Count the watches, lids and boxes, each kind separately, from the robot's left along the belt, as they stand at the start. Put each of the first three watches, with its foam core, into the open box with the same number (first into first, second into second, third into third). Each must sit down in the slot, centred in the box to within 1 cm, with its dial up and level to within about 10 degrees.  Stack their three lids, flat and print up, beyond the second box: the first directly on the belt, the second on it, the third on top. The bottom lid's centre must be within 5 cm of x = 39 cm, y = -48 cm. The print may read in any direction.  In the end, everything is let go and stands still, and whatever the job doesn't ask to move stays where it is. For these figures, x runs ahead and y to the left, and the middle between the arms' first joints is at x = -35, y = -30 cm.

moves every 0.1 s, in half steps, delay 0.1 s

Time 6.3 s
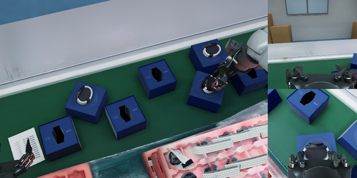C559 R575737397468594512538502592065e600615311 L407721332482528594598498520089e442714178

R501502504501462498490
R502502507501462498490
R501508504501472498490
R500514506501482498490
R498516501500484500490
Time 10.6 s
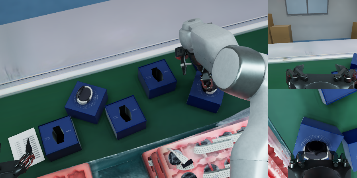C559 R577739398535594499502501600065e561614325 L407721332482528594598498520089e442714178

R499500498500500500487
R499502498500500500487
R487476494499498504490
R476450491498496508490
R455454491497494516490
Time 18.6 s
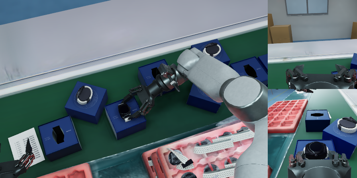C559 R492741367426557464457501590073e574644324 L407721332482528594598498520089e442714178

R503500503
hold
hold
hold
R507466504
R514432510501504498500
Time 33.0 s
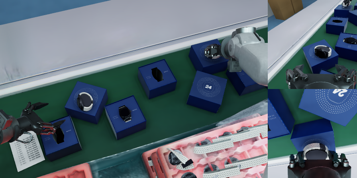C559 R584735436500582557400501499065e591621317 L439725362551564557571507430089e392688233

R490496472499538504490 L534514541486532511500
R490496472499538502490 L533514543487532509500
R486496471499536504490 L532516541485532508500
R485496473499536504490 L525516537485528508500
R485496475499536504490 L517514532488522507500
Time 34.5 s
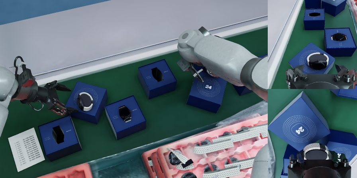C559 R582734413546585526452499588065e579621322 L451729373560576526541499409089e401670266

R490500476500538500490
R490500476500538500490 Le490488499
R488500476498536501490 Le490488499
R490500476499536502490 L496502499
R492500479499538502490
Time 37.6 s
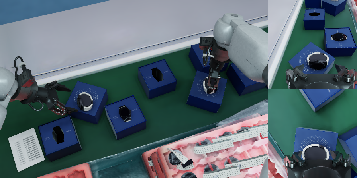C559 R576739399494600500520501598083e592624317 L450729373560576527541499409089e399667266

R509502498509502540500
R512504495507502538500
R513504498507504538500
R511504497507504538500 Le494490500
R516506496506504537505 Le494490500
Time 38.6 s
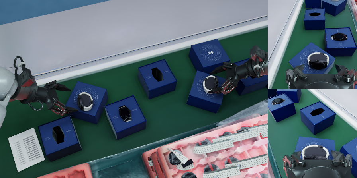C559 R575738399436575513520501598088e605641308 L450729373560576527541499409089e398665266

R494502500
hold
hold
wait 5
R503502497500504500500 L516522511
R504502495502508501500 L532546520502496501500
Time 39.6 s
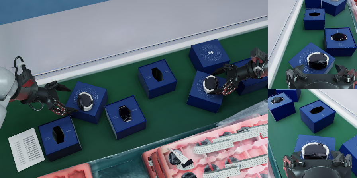C559 R575740399436575513521501598088e605642308 L451729374560575527541500409089e399666266

R507502492500506500500 L531544514
R507500492499502502463 L525542506
R503500497500500500463 L525540514
R503502497500500500473 L521530506498500499461
R504502499500500500487 L508514500498500499461
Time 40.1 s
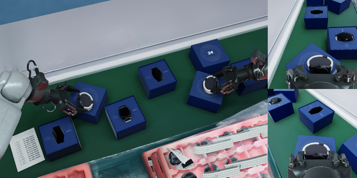C559 R575740398436575515523500597065e608640306 L458738378559575529543500410084e405669270

R504502499500500500487 L498504499500500500472
R502502499498500499487 L501502498500500500487
L501502498500500500487
L501502498498500499487
L501476496501504502490
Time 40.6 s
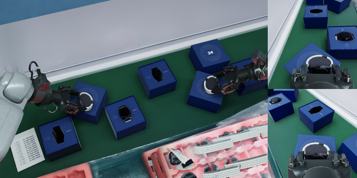C559 R576740398436575515524501597065e608640306 L458740378560575528543500410064e406669270

L502450494505508506490
R491476502501498496490 L502452492514520510490
R484450506503496490490 L506472487518528516490
R461450513505488483490 L504490478518530518490
R445462523509484476490 L506488481518530518490
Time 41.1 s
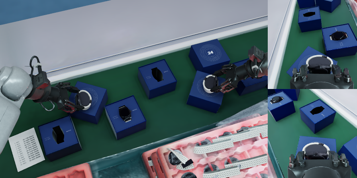C559 R574735399442580513520498598065e608635306 L458733375556578527526514404064e401665268

R428474524509480471490 L503486482518530518490
R420474522509478471490 L506484481518530518490
R424476525509480469490 L504486480518530518490
R424478523509480469490 L506486481518530518490
R425482521507478469490 L505486483518530518490
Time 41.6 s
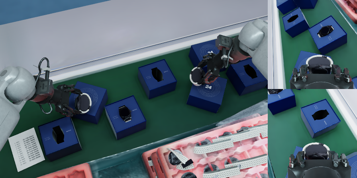C559 R561733404463592512505489599065e602626311 L458730371550583525499530405065e397662267

R425486521507478469490 L505486483520530518490
R424490523507478469490 L505486485520530518490
R425492521507478469490 L505486483518530518490
R427496522507480469490 L505486483518530516490
R429498522508480467490 L503488482518530516490
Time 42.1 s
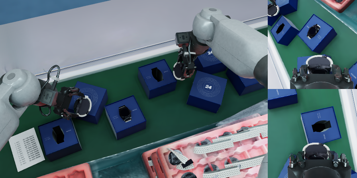C559 R544731409491599513482485597065e582620320 L459727366543586527466543417065e392658264

R430500523508480467490 L501490482516530515490
R430504519508480467490 L503488482516532515490
R441516516506482473490 L500490485516532515490
R450526512504486480490 L498490485516532515490
R477520506501494490490 L498492485516532515490
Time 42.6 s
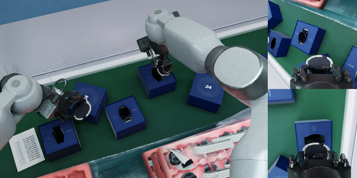C559 R529734414514597520463486592065e562620326 L458725362538588529438547437065e388655261

R493506502 L498492485514532515490
R503498503 L497494482514532515490e489498488
R503496503 L494494486515532513490e488498486
L496496484511534512490
L494498486511534514490
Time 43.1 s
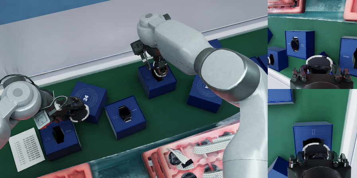C559 R528735414515597520463487592065e557622327 L457725359535589529419544462065e385653259

L493498489513534512490
L491498487511534512490
L489500486509534511490e489466497
L489500488509534511490e487450500
L481502488509534513490
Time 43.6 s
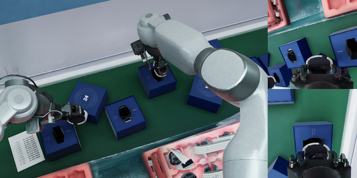C559 R529735414515597520463487592065e557622327 L455725355535590527407537495065e383647257

L483504487509534513490
L477506487508536515490
L481506488506536514490e515408519
L478508489504536514490e519426520
L473508492504536514490
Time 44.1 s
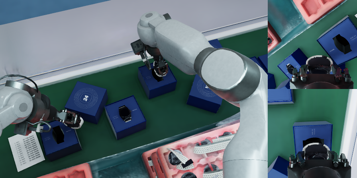C559 R529735414515597520463487592065e557621327 L451726352533592522409525532065e384627261

L475508493505534512490
L479508494505534512490
L481506494505534512490e529446521
L483506495505534512490e536436525
L473508494504536514490
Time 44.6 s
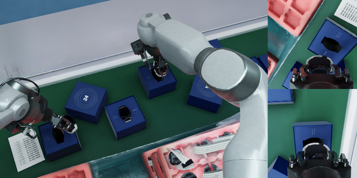C559 R529735414515597520463487592065e557621327 L447728349531594516420516558065e387618264

L473510494505536512490
L476508495505534512490e530462517
L479506494505534512490e534460519
L475506493504536514490
L477506493503534511490
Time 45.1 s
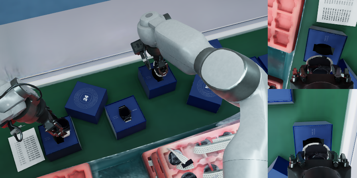C559 R529735414515597520463487592065e557621327 L441731346524596510446505584065e395609268

L488502498502520507490
L493504502503508505490
L494510500501508502490
L496514499501510502490
L496516499501508502490
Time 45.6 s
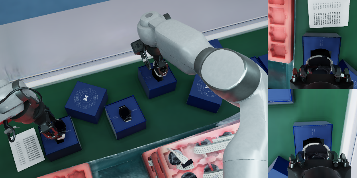C559 R529735414515597520463487592065e557621327 L439733346522597509456501590065e397607269

L496514499501508502490
L498508499
hold
hold
hold
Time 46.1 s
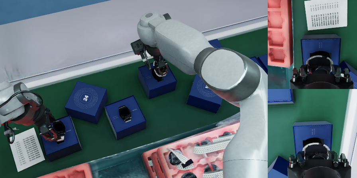C559 R529735414515597520463487592065e557621327 L438735345521597509460500592065e397608270

R499504498 L499504504
R497508497 L496510507
R495512496 L495512509501500498490
R495512496 L496510505
R495514496 L497510503
R494516498 L498512501
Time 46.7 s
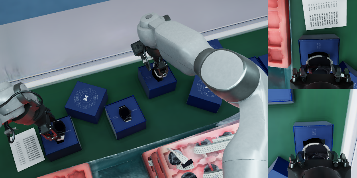C559 R529736414515597520463487592065e557622327 L438737347522597509460500592065e397610271

R494516498 L498512501
R494516498 L499512502
R492514498 L499512502e492516498
R493512496504500493490 L499508502504500493490e479520487
R492508498507502485490 L499504502507498483490
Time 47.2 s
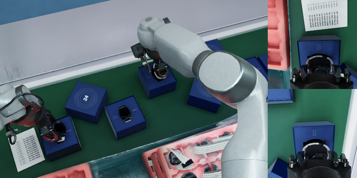C559 R529739414516597520464487592065e556624327 L438740347523597509461500592065e397613271

R489508495506500481490 L496502501508498481490
R491508495506500481490 L499502498507500483490
R491508495507500483490 L500502500507500483490
R493508496507502483490 L500502500508500481490
R493508496506502481490 L496504501508498481490
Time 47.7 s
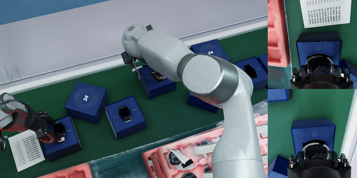C559 R529740414531591526464486592065e548625327 L438740347537591516461500592065e389618266

R491510495506500481490 L496506499507498483490
R493510496508500481490 L498504499507500483490
R493508496506500481490 L498504501508500481490
R495504496505500485490 L498504501507498485490
R494504498505500489490 L499504502505498489490
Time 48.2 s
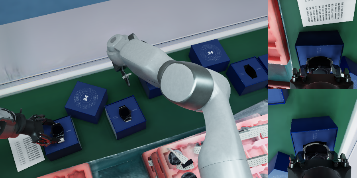C559 R528740414545584530464486592065e538628326 L438742346551583521461500592065e384624261

R497504497 L501498504504498495490
R497504497 L499498504
hold
R499502498 L501496502
R499502498 L499496504
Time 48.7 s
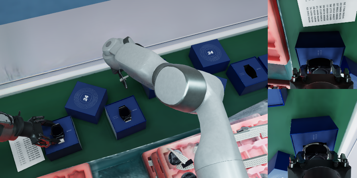C559 R528740414548582532463486592065e535630326 L438742346553581523461500592065e383626260

R496502499
hold
hold
hold
hold
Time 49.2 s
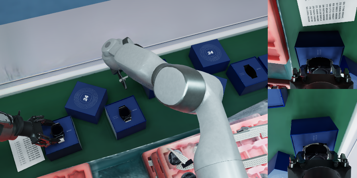C559 R528741414548581532463486592065e535630326 L438742347554581523460500592065e383626260

R500500500498500499520 L500500500500500500520
R500500500500500500520 L500500500500500500520
R500500500500500500516 L500500500500500500516
hold
hold
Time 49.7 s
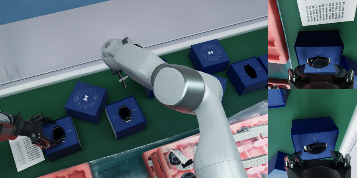C559 R528741414549581532463486592083e535629326 L438742347554581523460500592083e383625260

hold
hold
R499466498499500502496 L493468496
R495432496 L487432494498498499500
R525438516504500507460 L492442506493490494481
R553468531507498512462 L504476514490484491481
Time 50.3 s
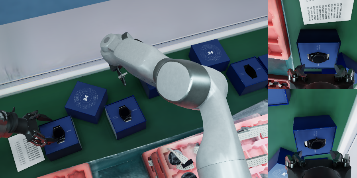C559 R527733414547582532462486592075e537624326 L436734347554581524458501591081e381622257

R579490528504500514473 L505496512486482492487
R552494515502500509492 L506496508491490495500
R547500518503500509479 L505496512493490496479
R551508526505496512480 L506500514490484493479
R577510529504500514487 L507500517488482492485
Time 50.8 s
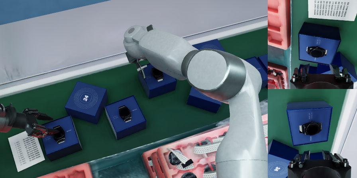C559 R539731420538585537461479590032e552619326 L436731350556580524446513583053e382622258

R557504519502502509500 L505502510491490495500
R551508517502500509485 L505502512493490496489
R553514526505496512485 L506504514490484493490
R575518529504500514490 L507504517488482492493
R556516515502502509500 L505502512493488496500
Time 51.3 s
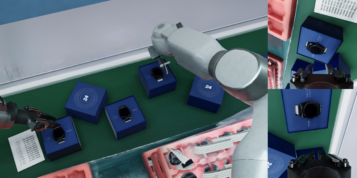C559 R553734427528587540462472588011e565620325 L437732354557578524436524573035e383624259

R553516518503502509500 L506504514492486493490
R551520524503498511500 L507506517486480490491
R561518520503500509500 L506508516488482492494
R537510509 L506508521486478492491
R510504501 L509510526483472489491
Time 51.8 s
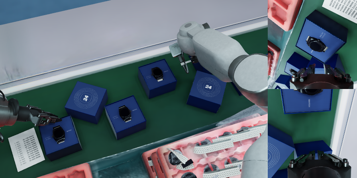C559 R565737432521588543463467587010e574623324 L438732358558577526427536558025e384628261

L510514528483472489487
L508516528483472489491
L506510516490484493495
L504508514492486493495
L506508516490484493500
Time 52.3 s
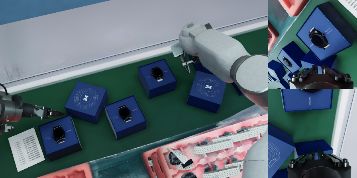C559 R566738432521588543464466587010e575624324 L439735364559575529420550533009e386633264

L508510515489486495500
L507508512491488495500
L505508512493488494500e514496515
L505510512493488494500e516494517
L501512511492488498500
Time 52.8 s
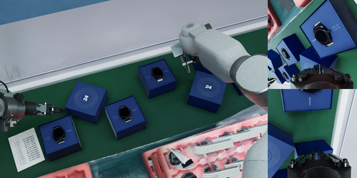C559 R565738432521588543464466587010e575624324 L441737367560574530420557520004e388634266

L500506508494492498500
L504504501
L504500501
L504500499
L504500499
L504500501
L504500501
hold
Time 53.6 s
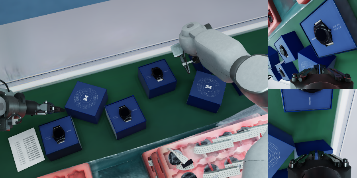C559 R565738432521588543464466587010e575624324 L441738368560574531420558515004e390635268

hold
hold
R506528500 L501530504
R510556501 L502560509
R507550496 L501550504
R513532500 L498524522499494502500
